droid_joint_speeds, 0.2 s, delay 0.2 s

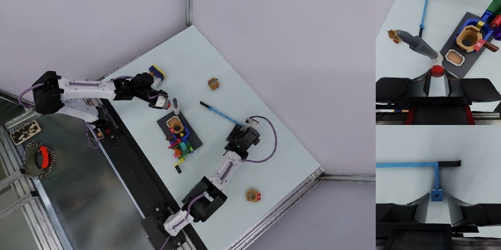R joints 11 130 96 -18 -9 -8, 528 -173 25, 55 27 -79, 40 -92 -3, 50. L joints -15 78 40 -4 26 37, 326 164 105, 54 -60 -59, -82 -53 -21, 32. Camera 217 -169 955, 15 21 -97, 81 -59 0

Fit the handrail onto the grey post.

[0.01, 0.00, -0.01, -0.02, 0.03, 0.00, 0.81, 0.00, 0.00, 0.00, 0.00, 0.00, 0.00, 1.00]
